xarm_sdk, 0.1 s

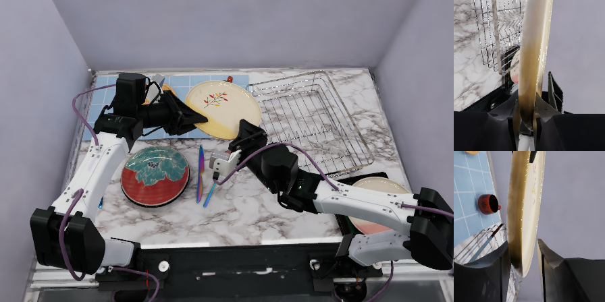R 295 -2 279, 80 59 -11, 23 -13 96, 28. L 318 101 290, 46 -78 -42, 17 -39 91, 12. Camera -166 43 953, 50 -1 -86, -1 -100 1
right.set_servo_cartesian([295.3, -1.6, 278.6, 96.5, -14.0, 124.8])
right.set_gripper_position(276)
left.set_servo_cartesian([317.9, 100.8, 290.3, 114.9, -2.6, 29.5])
left.set_gripper_position(114)

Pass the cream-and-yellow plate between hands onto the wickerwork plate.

right.set_servo_cartesian([272.5, -20.4, 255.3, 101.7, -11.6, 123.6])
right.set_gripper_position(380)
left.set_servo_cartesian([319.1, 97.6, 308.8, 111.3, -5.2, 28.4])
left.set_gripper_position(0)
